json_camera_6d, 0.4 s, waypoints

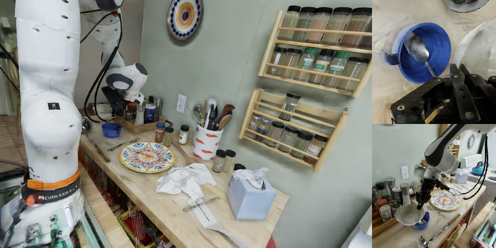R -401 -54 1008, -60 56 57, -57 -80 19, 6. Camera 521, 18 -91 -37
{"arm": {"position": [-0.401, -0.054, 1.008], "rotation": [-0.565, 0.212, -0.797, -0.568, -0.801, 0.189], "gripper": 0.006}}

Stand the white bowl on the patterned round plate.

{"arm": {"position": [-0.257, 0.010, 0.911], "rotation": [-0.568, 0.215, -0.794, -0.579, -0.790, 0.200], "gripper": 0.000}}
